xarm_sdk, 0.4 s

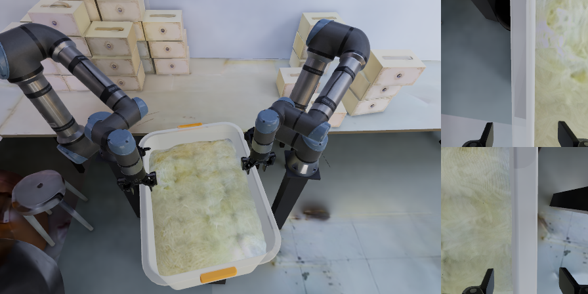R -152 -224 134, -1 0 -100, 29 -96 0, 70. L -291 232 135, -1 0 -100, 29 -96 0, 69. Camera -777 -98 1057, 63 3 -78, 8 -100 2
right.set_servo_cartesian([-152.0, -223.6, 133.9, 180.0, 0.4, 16.8])
right.set_gripper_position(678)
left.set_servo_cartesian([-290.8, 231.6, 134.9, 180.0, 0.5, 16.8])
left.set_gripper_position(674)

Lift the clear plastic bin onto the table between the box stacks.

right.set_servo_cartesian([-164.4, -227.0, 107.8, 180.0, 0.4, 16.6])
right.set_gripper_position(545)
left.set_servo_cartesian([-302.1, 228.4, 108.0, 180.1, 0.2, 16.8])
left.set_gripper_position(542)
